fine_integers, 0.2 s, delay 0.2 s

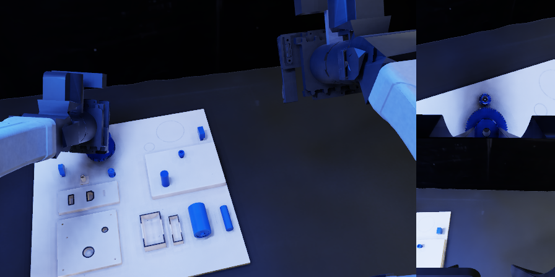R 337 -247 228, 74 2 -68, 2 -100 -1, 74. L 431 139 50, 67 -18 -72, -26 -97 0, 30. Camera -122 5 725, 61 -11 -78, -18 -98 0
33661,-24723,22767,-28638,-281,-12579,7400,43086,13901,4955,27997,-3729,11313,2980

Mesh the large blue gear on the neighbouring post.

33658,-24721,22757,-28646,-282,-12558,7400,43437,13874,4697,28098,-3623,11226,0
